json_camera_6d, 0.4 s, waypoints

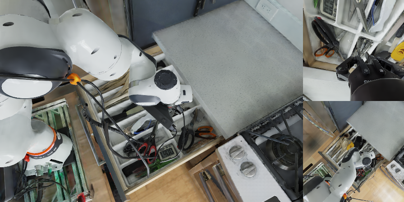R 95 30 923, 15 28 95, -72 -63 30, 26. Camera 783, 1 -45 -89
{"arm": {"position": [0.095, 0.030, 0.923], "rotation": [-0.679, 0.727, -0.106, -0.719, -0.628, 0.296], "gripper": 0.026}}

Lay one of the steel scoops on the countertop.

{"arm": {"position": [0.149, -0.010, 0.973], "rotation": [-0.815, 0.574, -0.073, -0.557, -0.744, 0.368], "gripper": 0.027}}
